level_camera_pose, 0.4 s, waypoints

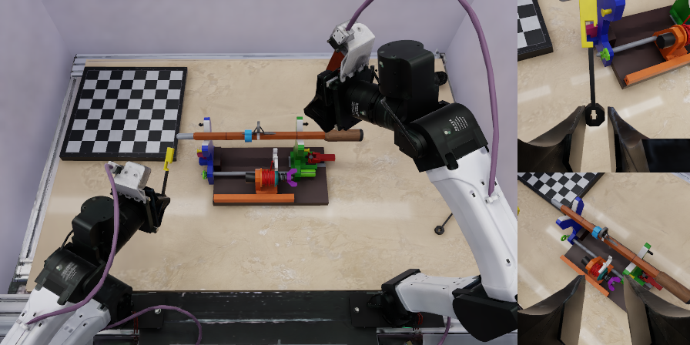R 98 579 450, -61 43 67, 77 11 63, 37. L -218 793 370, 37 36 86, 93 -10 -36, 20. Camera 957, -1 88 48, 100 1 0
R525645363439543567577511563037 L446698342537536586593490464020

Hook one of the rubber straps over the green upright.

R508647357427556539565539565038 L471684350558504581581499442009
